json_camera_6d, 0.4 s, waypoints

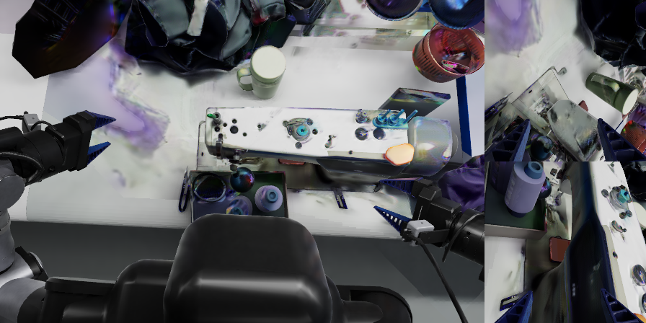R 299 73 804, -71 -30 64, 8 -94 -34, 61. L -295 -65 825, 39 -34 86, 36 -80 -48, 62. Camera 1063, 0 -22 -97
{"right": {"position": [0.299, 0.073, 0.804], "rotation": [-0.699, 0.191, -0.689, 0.083, -0.935, -0.344], "gripper": 0.061}, "left": {"position": [-0.295, -0.065, 0.825], "rotation": [-0.851, -0.489, 0.191, 0.356, -0.804, -0.476], "gripper": 0.062}}

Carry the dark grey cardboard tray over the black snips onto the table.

{"right": {"position": [0.255, 0.081, 0.825], "rotation": [-0.587, 0.574, -0.571, -0.261, -0.802, -0.538], "gripper": 0.040}, "left": {"position": [-0.281, -0.025, 0.842], "rotation": [-0.898, 0.042, 0.438, -0.126, -0.978, -0.165], "gripper": 0.040}}
